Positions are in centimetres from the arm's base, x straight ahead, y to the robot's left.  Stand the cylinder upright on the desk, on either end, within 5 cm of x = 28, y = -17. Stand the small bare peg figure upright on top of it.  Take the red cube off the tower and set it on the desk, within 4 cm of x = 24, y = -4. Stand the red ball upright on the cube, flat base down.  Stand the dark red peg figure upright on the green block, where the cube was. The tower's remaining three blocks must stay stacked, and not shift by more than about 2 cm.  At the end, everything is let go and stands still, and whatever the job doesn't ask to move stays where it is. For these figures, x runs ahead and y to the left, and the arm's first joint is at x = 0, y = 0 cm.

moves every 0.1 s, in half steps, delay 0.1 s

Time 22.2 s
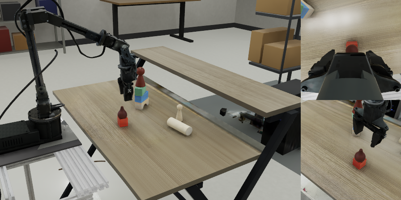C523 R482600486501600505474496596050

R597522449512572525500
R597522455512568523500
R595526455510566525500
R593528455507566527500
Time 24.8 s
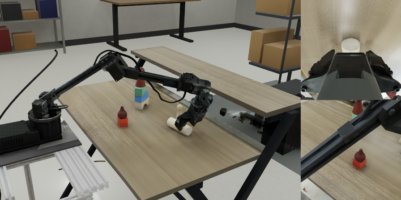C523 R528620472473590533579501562050

R500518504
R500514502
R500506500500498498460
R500504500500498500460
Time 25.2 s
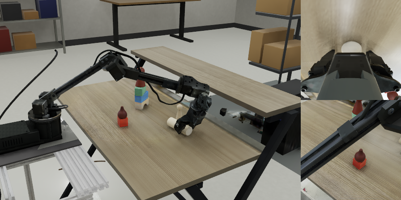C523 R528622473474591533579500562043

R500504500502496500464
R502502500502496498471
R500504502500498498471
R500504500500498500471
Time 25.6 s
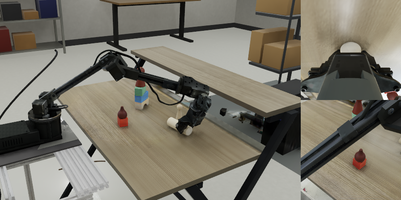C523 R528623473473590533578500562030

R510454501501498492490
R518408500500500484490
R514412501499500488490
R510418501499500490490
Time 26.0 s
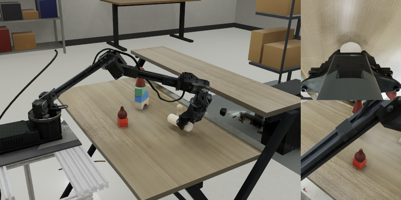C523 R529616473476591533577498563030

R492486501499502506490
R480542500500502518490
R484536500501502514490
R492518501499502508490
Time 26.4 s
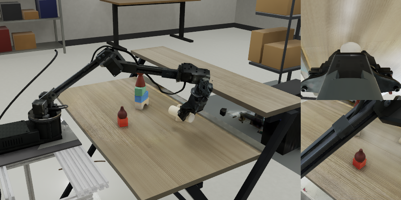C523 R528613473475591533577498564030

hold
hold
hold
hold
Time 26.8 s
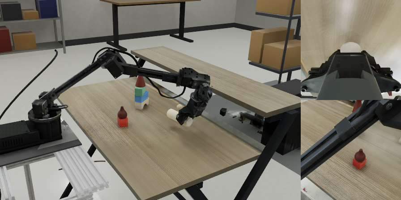C523 R527615473472590533577500563030

R503464494475508492490
R505432488449516483490
R497428494438516480490
R488438501436518480490
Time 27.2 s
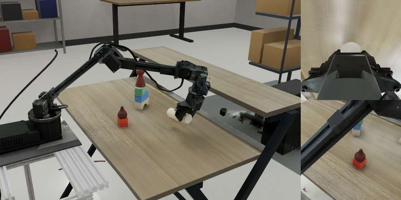C523 R527607470479597509585513552030

R474456500437518482490
R468466497437516482490
R464470495438516478490
R460474494440516474490
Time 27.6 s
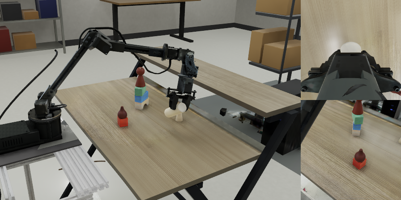C523 R521603468485595471593523530030

R455482492440514474490
R453484489440512474490
R449486489440510472490
R447488489440510472490
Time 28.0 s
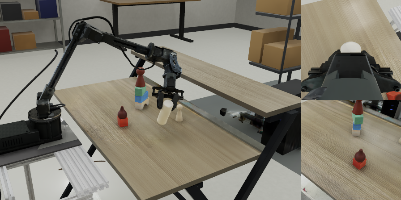C523 R512601464493574433599515506030

R451516489444506479490
R457540492445502485490
R476538498469498493490
R496534504492494503490
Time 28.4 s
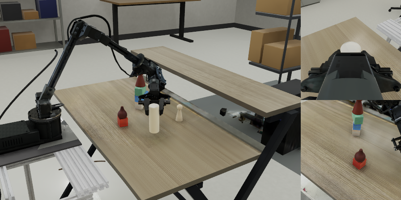C523 R503604461497546411600498496030

R504522500
R504518498
R504512498
R502504498
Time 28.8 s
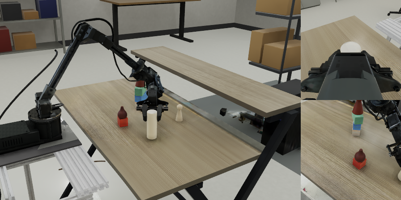C523 R502608461497544410600499497030

hold
hold
R504502498
R504502498
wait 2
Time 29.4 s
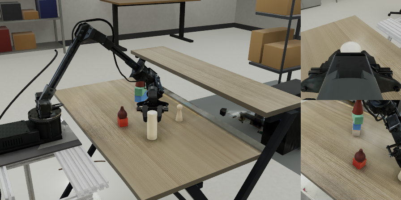C523 R502609461498543410600499497030

hold
R500500500500500500522
R500500500500500500522
R500500500500500500518
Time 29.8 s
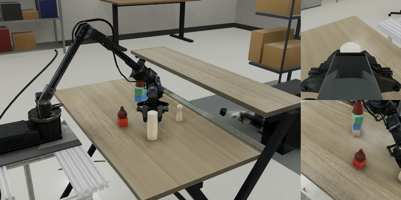C523 R502609461498543410600499498040

hold
hold
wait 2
R504460518505502494500
R509422537509504489500
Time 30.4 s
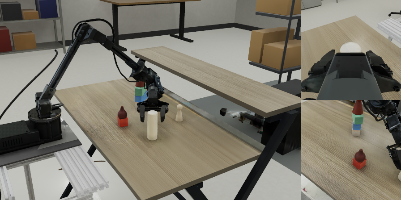C523 R502608461498543410600499498050

R505416549509502491500
R503422557509498495500
R518452544527490511500
R537472532548484523500
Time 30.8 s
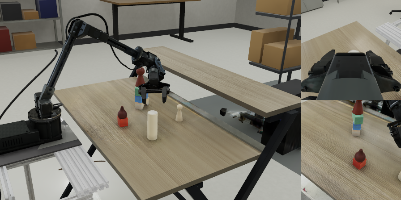C523 R504595469500547412600497498050

R546500528553480531500
R545528532551476533500
R545528530552474527500
R545522530554470525500
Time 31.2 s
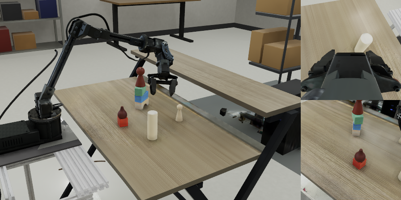C523 R512596479501576435597516520050

R546516528555468517500
R548514527555468513500
R548518527553466511500
R550522527554464507500
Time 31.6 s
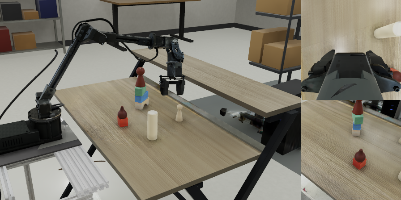C523 R520599488502595470584515552050

R540530518544470504500
R535538511536476499500
R507536515520484506500
R484528521505492511500
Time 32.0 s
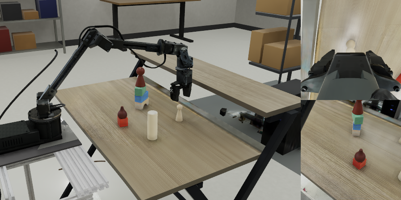C523 R527605494502600498570500571050

R486514517501494506500
R495502510
R495500506
R497500506
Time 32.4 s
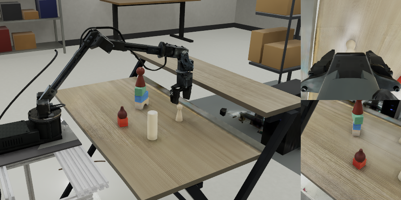C523 R527607494501600499570500571050

R497500508
R498500504
hold
hold
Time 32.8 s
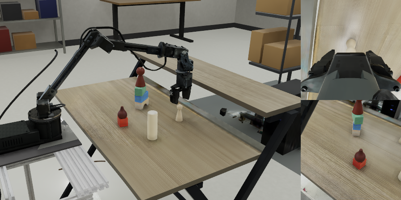C523 R526607495500600500569500572050

hold
R500518502
R498534502
R498538500
R498538500
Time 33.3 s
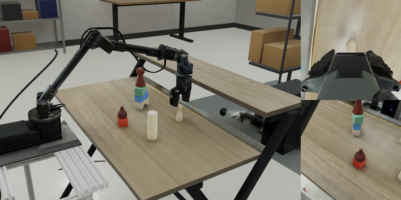C523 R526611495500600500569500572050

R500524500
R500516500
R502508500500500500460
R502504500500500500460
